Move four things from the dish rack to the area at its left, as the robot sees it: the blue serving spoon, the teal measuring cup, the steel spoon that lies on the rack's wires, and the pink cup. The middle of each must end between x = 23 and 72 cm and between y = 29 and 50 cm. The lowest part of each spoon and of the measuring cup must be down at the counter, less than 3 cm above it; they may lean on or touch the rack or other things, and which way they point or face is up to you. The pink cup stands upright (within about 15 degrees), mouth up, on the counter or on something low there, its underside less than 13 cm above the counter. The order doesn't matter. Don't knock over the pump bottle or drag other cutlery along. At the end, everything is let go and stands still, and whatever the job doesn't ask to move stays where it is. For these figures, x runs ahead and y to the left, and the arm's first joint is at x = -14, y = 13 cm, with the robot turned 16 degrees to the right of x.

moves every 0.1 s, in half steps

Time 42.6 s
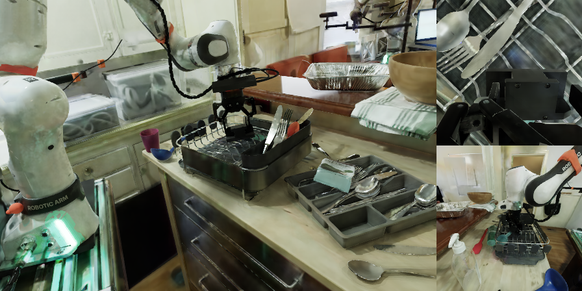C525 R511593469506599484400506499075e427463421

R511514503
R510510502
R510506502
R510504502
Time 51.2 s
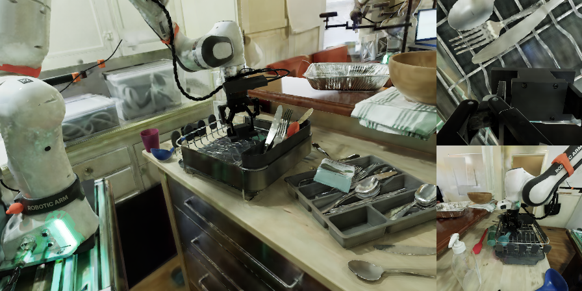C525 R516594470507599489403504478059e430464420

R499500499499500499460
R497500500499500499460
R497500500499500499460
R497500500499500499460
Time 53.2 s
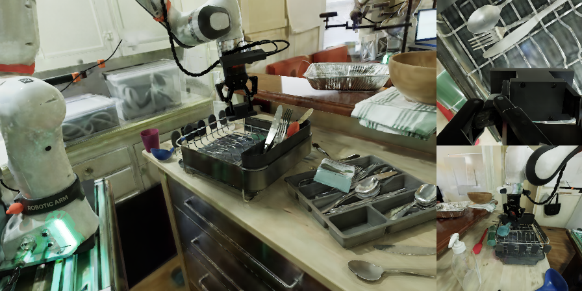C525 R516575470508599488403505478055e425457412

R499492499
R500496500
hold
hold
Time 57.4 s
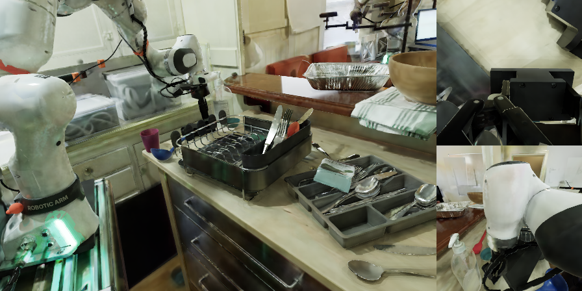C525 R482603520509600498492503600055e418474440

R508556520507504502490
R506550519506502503490
R508544517506502503490
R508540517506502503490
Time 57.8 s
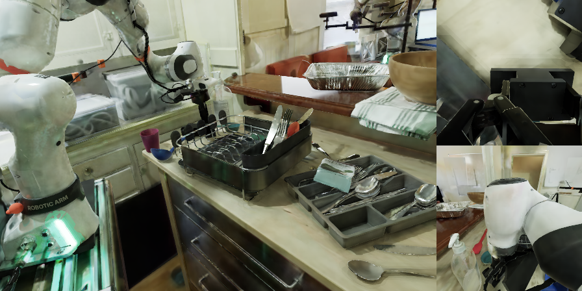C525 R481608520510600498492503600055e418477442

R511538517507502502490
R509538516507502502490
R509538516506504503490
R508534514506504503490
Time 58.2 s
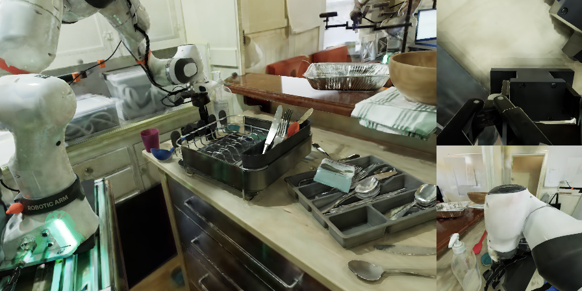C525 R481611521510599498492503600055e418478443

R509528516506504503490
R509522516506502503490
R508520514507502505490
R508518514507502505490
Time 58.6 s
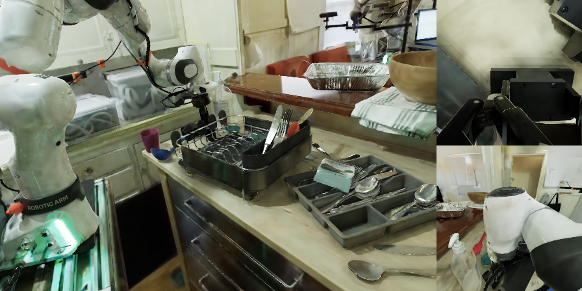C525 R482612521510600498493503600055e419479444

R507518513507502505490
R509518510
R507514507
R503508506
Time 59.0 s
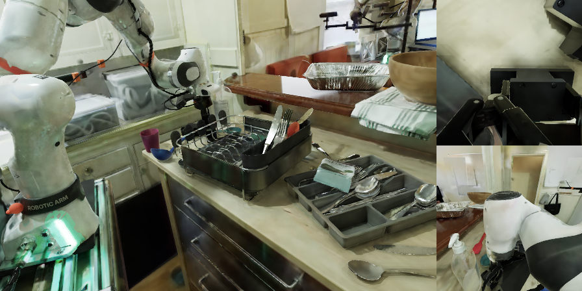C525 R483614522508600500495500600055e421481444

hold
hold
hold
hold
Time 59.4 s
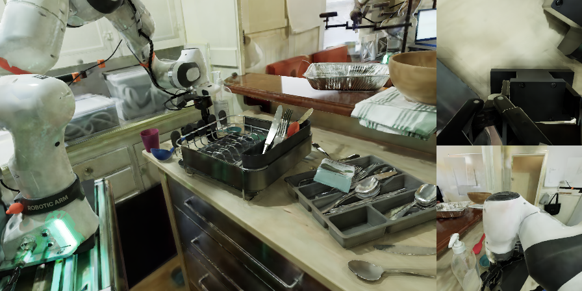C525 R483615523508600501493500600055e421481445

hold
hold
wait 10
R499498496499500499521
R499498496499500499521
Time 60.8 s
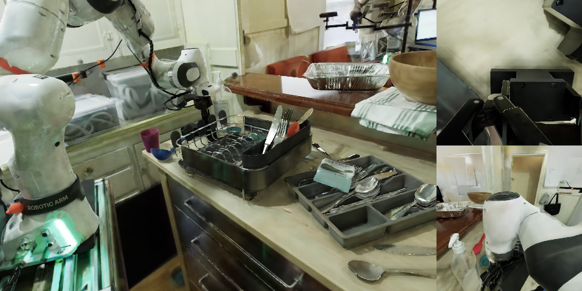C525 R483615523508600501493500600058e421481445

R499498496499500499521
R500498497499500499514
R500476497
R502454496
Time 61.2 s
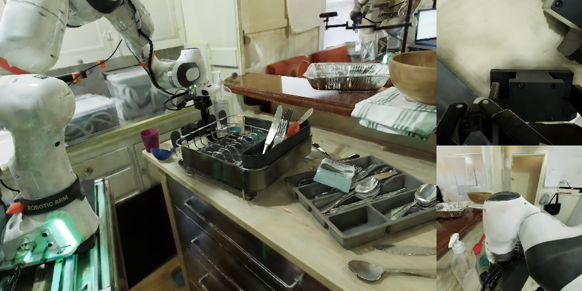C525 R483614523508600501493499600076e420480444

R503416489496496498500
R502386479494492500500
R504362461487480498500
R508352447483470496500
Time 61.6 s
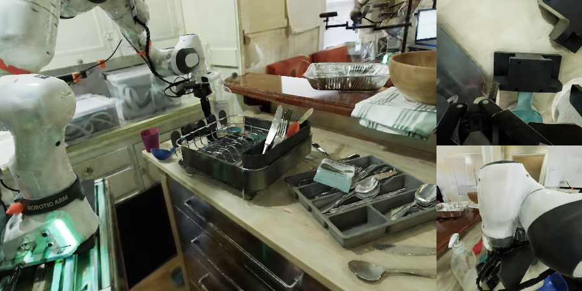C525 R484600523510600500488502599076e419474439

R515358424479462498500
R521368410478458496500
R528400401478460496500
R533428397480464496500
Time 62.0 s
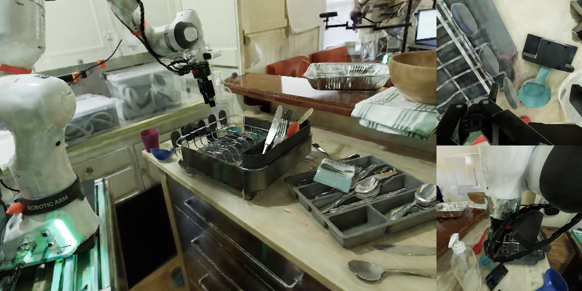C525 R488581512513599493469511594076e417465430

R534450401482468498500
R538472400485472498500
R541486400485474498500
R544494400487476498500
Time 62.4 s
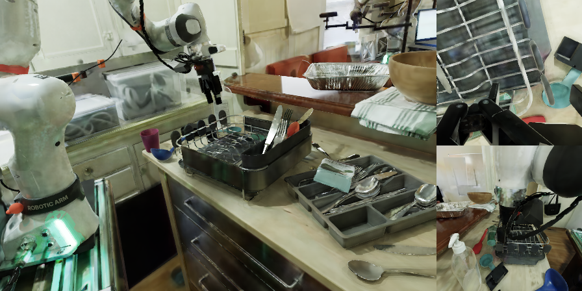C525 R494578499515598487457518588076e417461423

R545500401489478497500
R549504406492480497500
R549508409493480495500
R549510411494480497500
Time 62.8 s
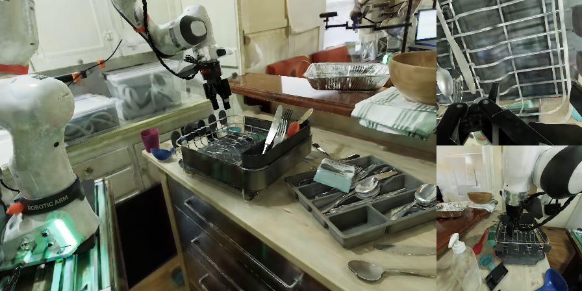C525 R500580485516597483449523583076e418459419

R550510413494480497500
R550510413494480497500
R552508414493480495500
R552508414495478494500
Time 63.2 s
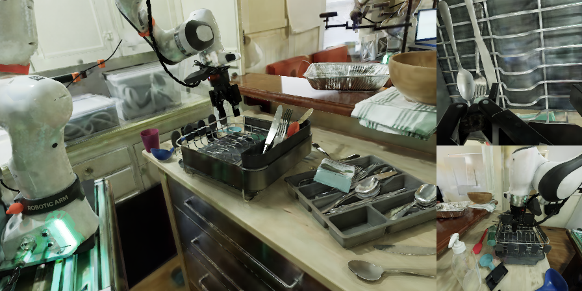C525 R507583472518596480443527577076e420458416

R550508416495478494500
R550510416495480494500
R550508413494480497500
R549508420494480497500
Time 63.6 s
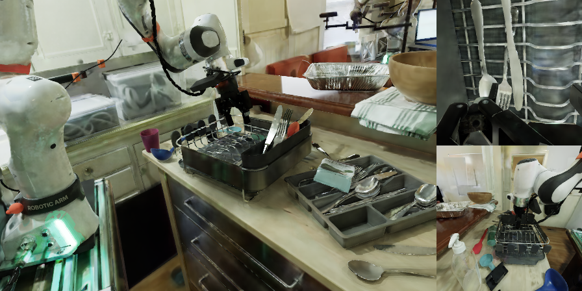C525 R514586459521595478436530571076e422457413

R538502441497484497500
R533500450499486496500
R529498460499486496500
R528498463499488496500
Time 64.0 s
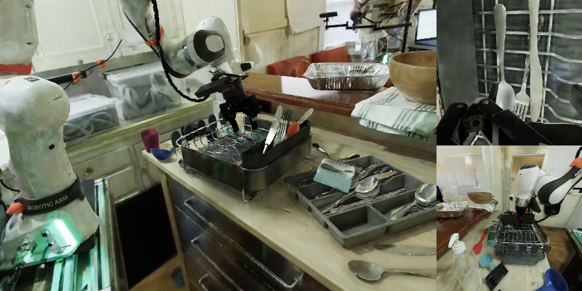C525 R518588451522595478433532567076e424457412

R527496464499490496500
R527494470499490496500
R524494476499490496500
R522494477499492496500
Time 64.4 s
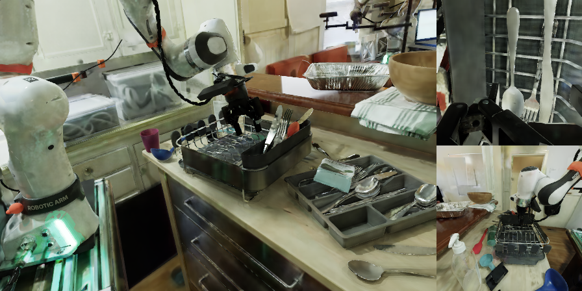C525 R520588447523594477431533564076e424457411

R522494480499492496500
R522494480499492496500
R522494480499492496500
R519494485500494497500
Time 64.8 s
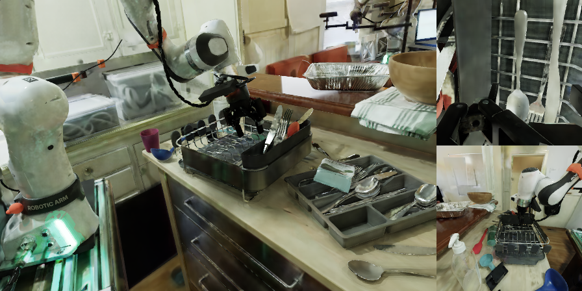C525 R521589445524594477430534563076e425457411

R517494489
R514492495
R514492498
R514492498
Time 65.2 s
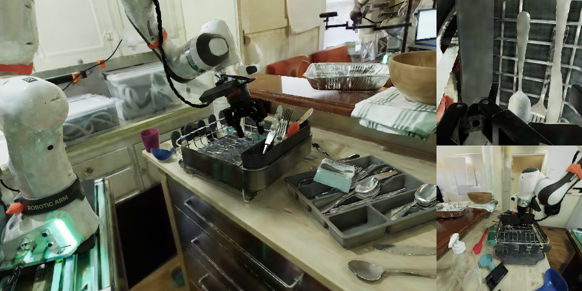C525 R522589444524594477429534562076e425457411

R514492498
R511492498
R507494499
R503496500
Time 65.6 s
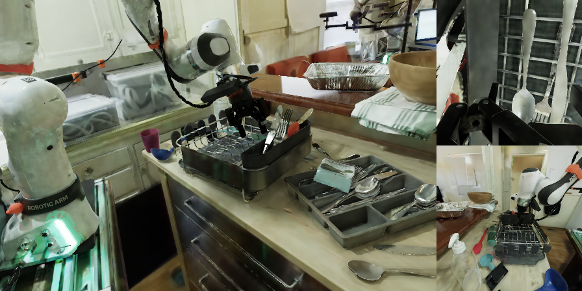C525 R523588443526594477429534562076e425457410

R500496503
hold
hold
hold
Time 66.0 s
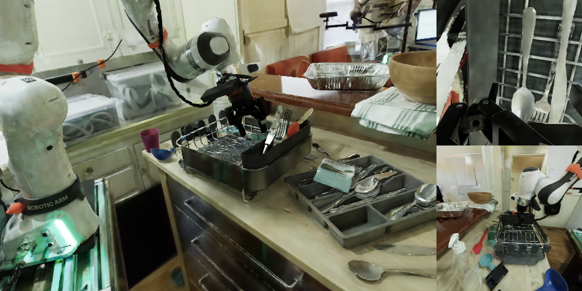C525 R523588444526594478429534561076e425457410

hold
hold
R507530490500500500460
R513554485500500500460
R519572480499500501460
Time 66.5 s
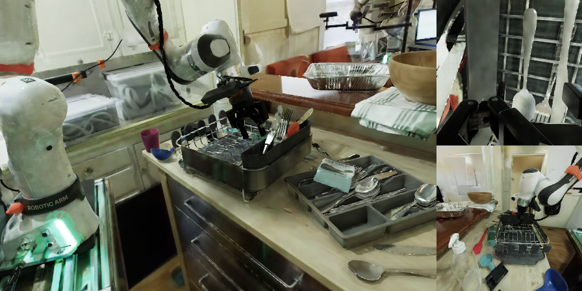C525 R524590442526594478429534562058e426457410

R522574483497500500461
R522570488497500500471
R520562495500500500481
R520552498500502500491
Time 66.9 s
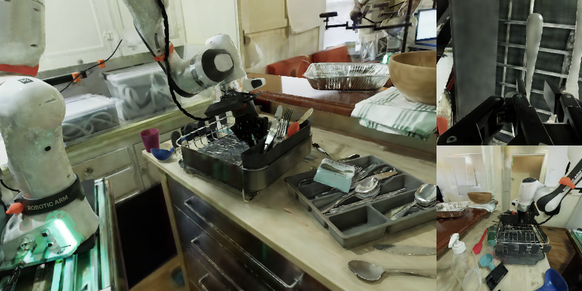C525 R525599439526594477428534561024e430461414

R521542499
R521536502
R521532505
R518532505
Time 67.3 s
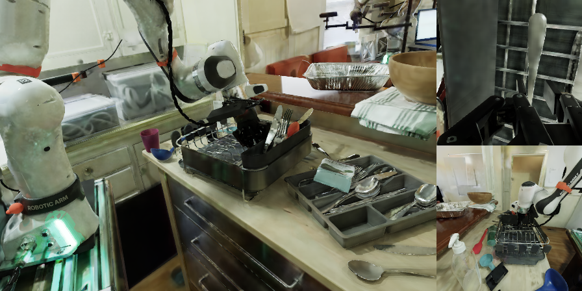C525 R526603438526594477429534561024e433463416

R518528505
R517528504
R517526504
R515522505
